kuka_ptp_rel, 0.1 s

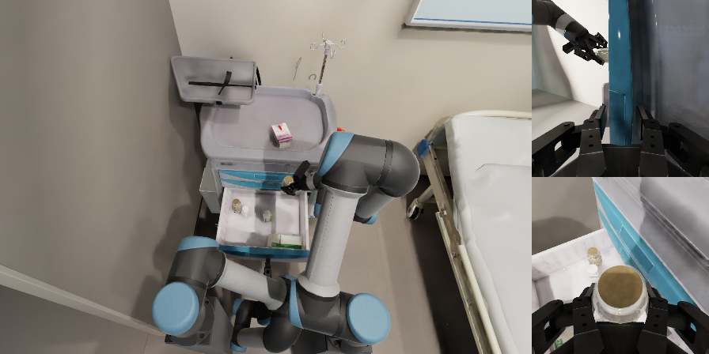R joints -191 -46 124 -185 -49 -65, 576 -65 -49, 35 60 -72, 86 -50 0, 48. L joints -277 43 74 -216 35 11, 309 3 -307, 82 0 57, 57 0 -82, 34. Camera -119 31 1008, 57 0 -82, 4 -100 3

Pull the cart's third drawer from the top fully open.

R: GRIP(8.3)
L: PTP_REL {A1 -0.20, A2 0.08, A3 -0.09, A4 -0.26, A5 0.03, A6 0.34}
L: GRIP(33.9)
